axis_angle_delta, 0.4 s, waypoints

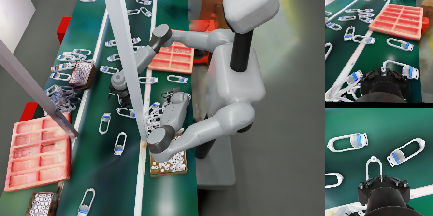R 554 -76 44, 0 1 -100, -20 -98 -1, 5. L 270 -167 66, 17 -63 -76, -97 -26 0, 18. Camera 306 632 1272, 1 -51 -86, -100 -3 0

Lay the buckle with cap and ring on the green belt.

right position: 0.0 0.1 -2.9; rotation: -0.40 0.90 -0.16 0.5; gripper: 0.0
left position: -0.3 -1.4 -0.9; rotation: 0.06 0.20 0.98 0.3; gripper: 0.3
